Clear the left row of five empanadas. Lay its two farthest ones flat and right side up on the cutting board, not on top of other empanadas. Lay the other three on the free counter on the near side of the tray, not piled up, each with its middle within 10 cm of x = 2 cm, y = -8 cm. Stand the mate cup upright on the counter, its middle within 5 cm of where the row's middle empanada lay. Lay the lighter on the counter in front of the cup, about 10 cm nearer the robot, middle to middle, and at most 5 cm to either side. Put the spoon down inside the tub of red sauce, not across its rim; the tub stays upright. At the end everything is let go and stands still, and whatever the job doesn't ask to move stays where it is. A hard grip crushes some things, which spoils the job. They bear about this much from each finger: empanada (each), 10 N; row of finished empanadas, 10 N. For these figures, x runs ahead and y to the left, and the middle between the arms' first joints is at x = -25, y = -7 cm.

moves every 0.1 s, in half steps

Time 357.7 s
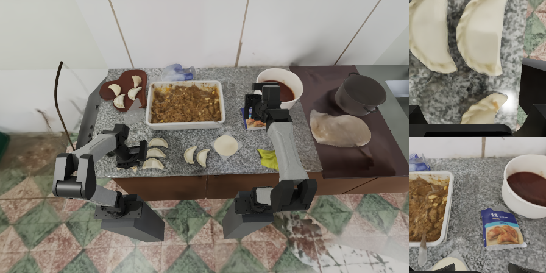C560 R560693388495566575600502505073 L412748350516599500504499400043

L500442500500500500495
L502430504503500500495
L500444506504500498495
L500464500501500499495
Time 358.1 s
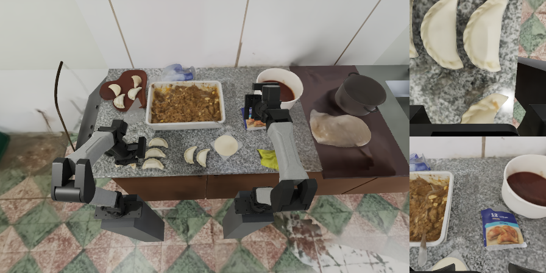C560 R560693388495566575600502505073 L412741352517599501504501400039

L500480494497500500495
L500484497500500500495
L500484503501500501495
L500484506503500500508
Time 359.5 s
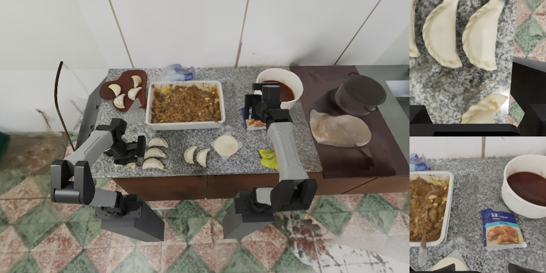C560 R560693388495566575600502505073 L413738351517599501506500400038

L571458523505458494500
L611472531505434491500
L637494530502414489500
L644506539504400487500
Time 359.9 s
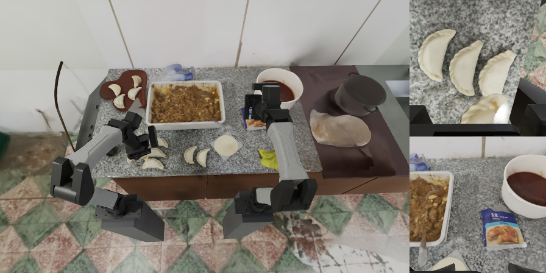C560 R560693388495566575600502505073 L430732355520598508529502404038

L644510551505392489500
L646508558508388488500
L646506561510388487500
L643506561512390487500
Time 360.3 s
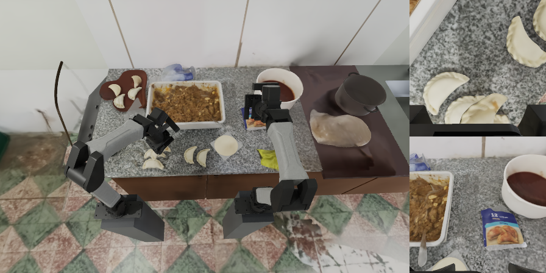C560 R560693388495566575600502505073 L454732362519596519568501427038

L619526552510402490500
L596546544508414491500
L555564529505436494500
L526572519504456498500
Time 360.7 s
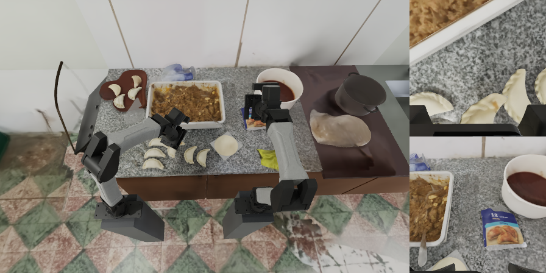C560 R560693388495566575600502505073 L469737367514595528590500456038

L510562515504472498500
L503560508503484500500
L500552503500490503500
L499546501500494503500
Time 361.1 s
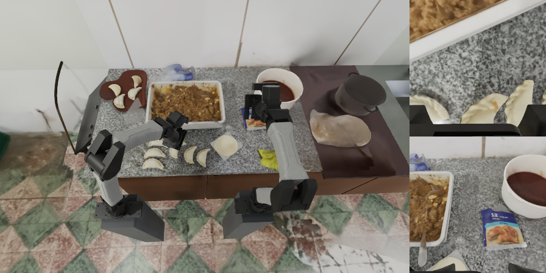C560 R560693388495566575600502505073 L470741369513594530593499463038

L499538501
L497532497
L496530496
L494530495497498506500
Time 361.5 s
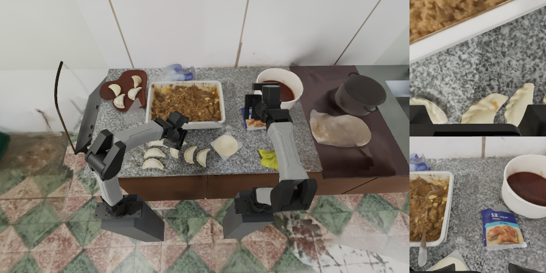C560 R560693388495566575600502505073 L471742369514594532593498464038

L494532495497498506514
L494532495497498506500
L493528493497498506517
L496518496499498504507
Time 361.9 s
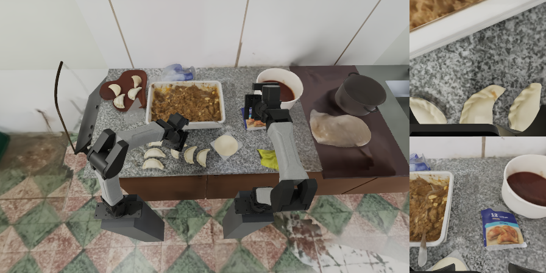C560 R560693388495566575600502505073 L470746369511595531594500465055

L499508499500500503506
hold
hold
hold
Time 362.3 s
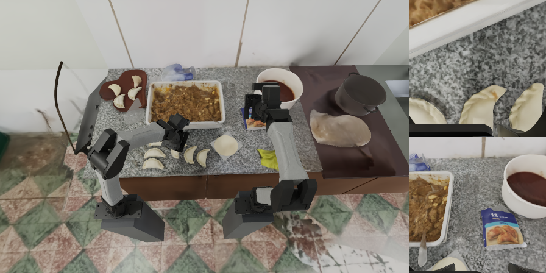C560 R560693388495566575600502505073 L470746369511594531594501465058

hold
L499472499
L499444499499500499500
L480406498499498499500
L467372500500496497500
L428364495498492496496
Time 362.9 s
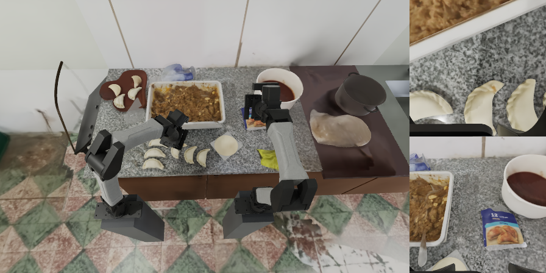C560 R560693388495566575600502505073 L469739368510595530594501465058

L392370489494488495500
L358394482489486498492
L346412471484486499500
L349420468486490498492
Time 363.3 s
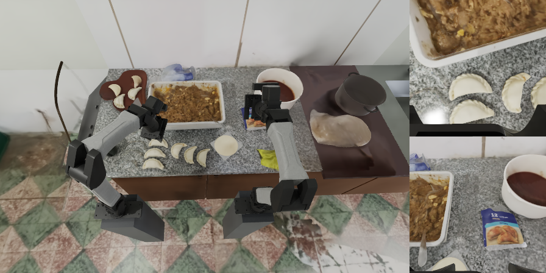C560 R560693388495566575600502505073 L446722370507595529598500478049

L353420466487492496495
L358420468489494495491
L359422469491496495500
L358428468491498495492
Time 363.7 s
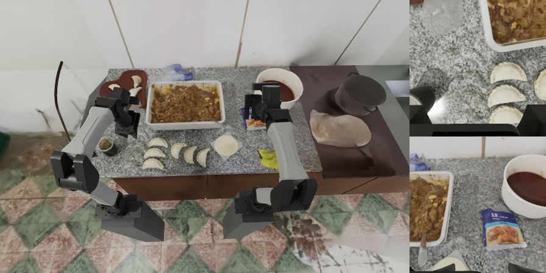C560 R560693388495566575600502505073 L424713368505597525599498488039

L357432465490498493495
L359436466490498493491
L362442466490500493500
L366466467487500493491
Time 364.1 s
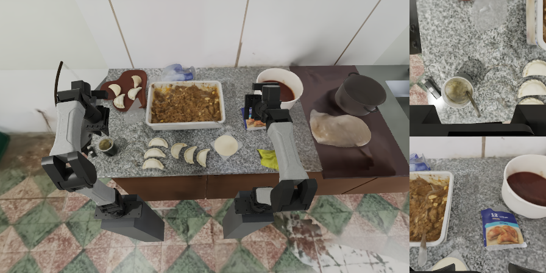C560 R560693388495566575600502505073 L395703366503597522600497500028

L372482467487498493495
L406524472490502493500
L440554479493506493500
L477578487497508492500
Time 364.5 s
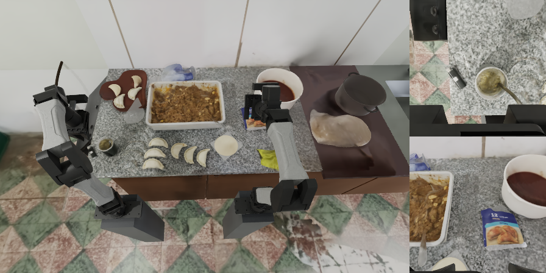C560 R560693388495566575600502505073 L379706362503599516600496505021

L494588500501508493500
L496576510506506497500
L492562517511504500500
L488532522514502502500
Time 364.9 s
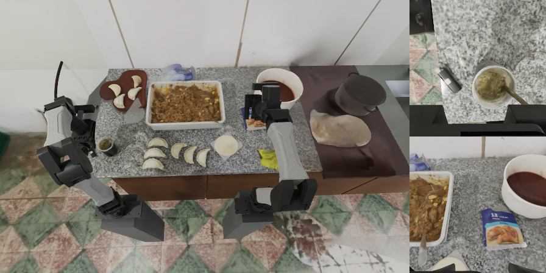C560 R560693388495566575600502505073 L380721360507599511600492502021

L491512519513502501500
L492496517510502501500
L496494510508502500500
L497494506507500498500
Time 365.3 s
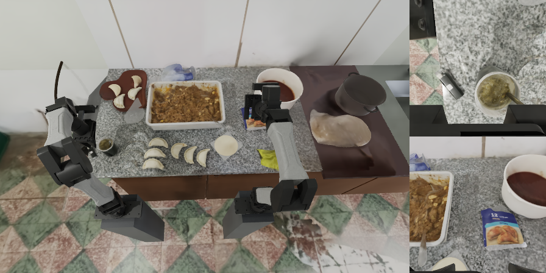C560 R560693388495566575600502505073 L379723361506599514600494502021

L499494504
L499494501
L499494499
L499494499
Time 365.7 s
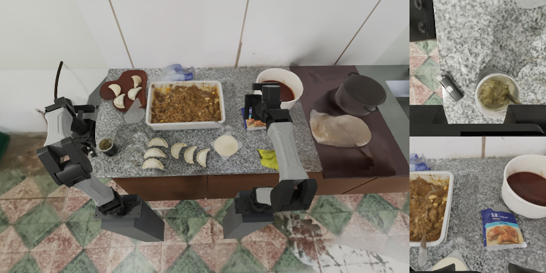C560 R560693388495566575600502505073 L379723362507599516600493502021

L500494500
L500494500
L500494500
L499494499
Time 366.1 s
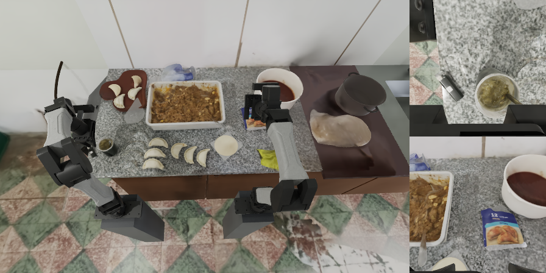C560 R560693388495566575600502505073 L379722362507598516600492501021

L500496500
hold
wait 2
L502510521
L504522545
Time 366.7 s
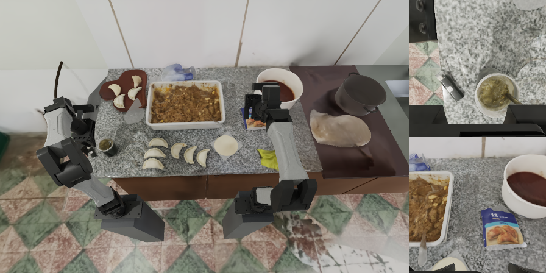C560 R560693388495566575600502505073 L379722362507598517600493502021

L504536551
L504548551
L504552534
L502550521
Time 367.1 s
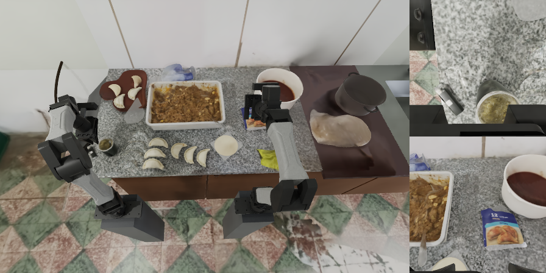C560 R560693388495566575600502505073 L379726368507598518600493501022

L503550508
L504548504494500500500
L504538504494500500500
L503528506
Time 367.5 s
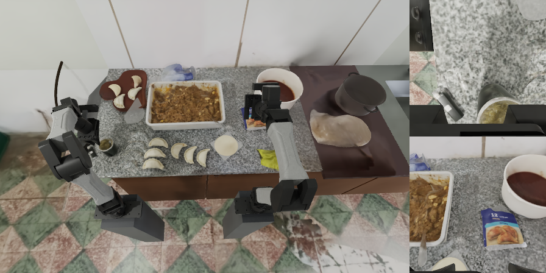C560 R560693388495566575600502505073 L378730369507598519600493501022

L504524504
L506522503493500499500
L507524501493500499500
L507524498493500499500
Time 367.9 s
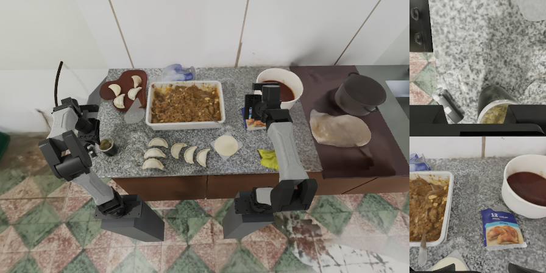C560 R560693388495566575600502505073 L379731369507598518600493501022

L506518500494500500478
L503510497497500500478
L499504499497500500488
hold
